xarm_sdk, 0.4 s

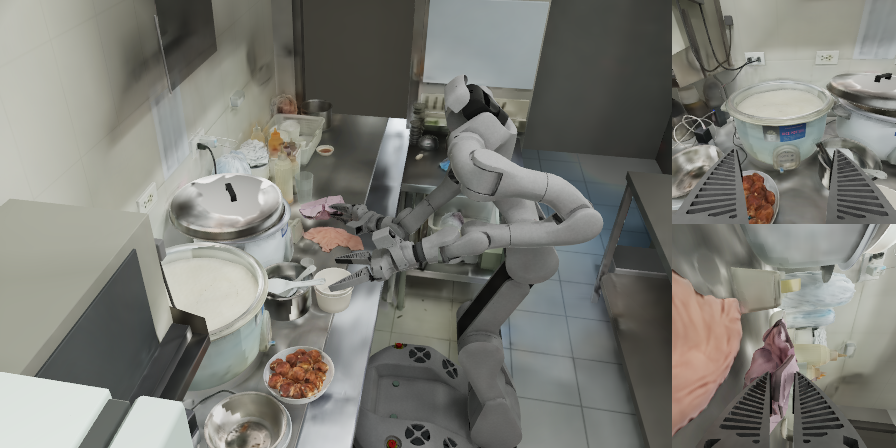R 442 -414 98, 83 -53 -17, 14 -10 98, 29. L 330 267 333, 92 2 -39, 1 -100 -3, 119. Camera 134 1563 1402, 12 -82 -56, -99 -15 0
right.set_servo_cartesian([441.7, -413.8, 97.5, 99.9, -0.3, 57.4])
right.set_gripper_position(209)
left.set_servo_cartesian([329.6, 267.3, 333.3, -176.0, -66.7, -2.9])
left.set_gripper_position(841)

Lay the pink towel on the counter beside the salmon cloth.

right.set_servo_cartesian([427.4, -455.8, 155.2, 99.9, -0.2, 57.5])
right.set_gripper_position(181)
